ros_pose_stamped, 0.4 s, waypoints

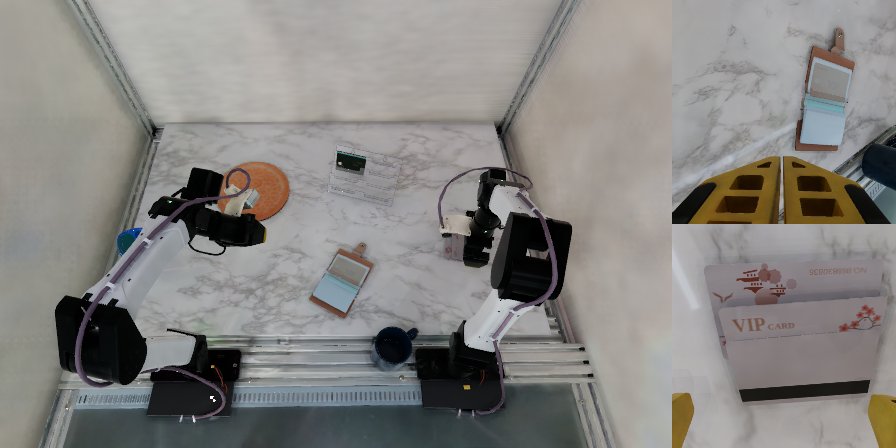R 296 -380 37, 0 -4 -100, 98 -21 1, 89. L 253 152 163, 19 -61 -77, -26 -79 56, 0. Camera -173 -10 954, 51 -1 -86, -1 -100 1
right_pose: {position: {x: 0.2959, y: -0.3800, z: 0.0366}, orientation: {x: 0.779, y: 0.627, z: -0.012, w: 0.017}}
right_gripper: {position: 0.0886}
left_pose: {position: {x: 0.2534, y: 0.1518, z: 0.1628}, orientation: {x: 0.937, y: -0.093, z: 0.131, w: 0.310}}
left_gripper: {position: 0.0000}

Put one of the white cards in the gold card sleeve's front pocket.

right_pose: {position: {x: 0.3054, y: -0.3989, z: 0.0251}, orientation: {x: 0.754, y: 0.657, z: 0.001, w: 0.003}}
right_gripper: {position: 0.0893}
left_pose: {position: {x: 0.2535, y: 0.1518, z: 0.1629}, orientation: {x: 0.936, y: -0.094, z: 0.132, w: 0.311}}
